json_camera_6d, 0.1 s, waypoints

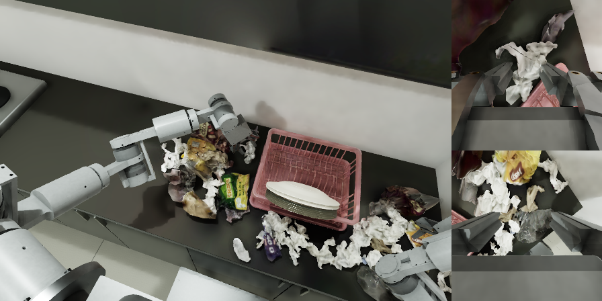R 581 286 793, 2 57 82, 44 73 -52, 74. L 90 -12 1137, 33 39 86, 85 -52 -9, 46. Camera 981, 0 -56 -83
{"right": {"position": [0.581, 0.286, 0.793], "rotation": [0.898, -0.374, 0.232, 0.439, 0.734, -0.518], "gripper": 0.074}, "left": {"position": [0.090, -0.012, 1.137], "rotation": [-0.412, -0.759, 0.505, 0.848, -0.522, -0.091], "gripper": 0.046}}

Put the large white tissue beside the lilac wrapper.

{"right": {"position": [0.581, 0.286, 0.793], "rotation": [0.898, -0.374, 0.231, 0.439, 0.734, -0.518], "gripper": 0.074}, "left": {"position": [0.092, -0.014, 1.136], "rotation": [-0.412, -0.758, 0.505, 0.850, -0.520, -0.088], "gripper": 0.047}}
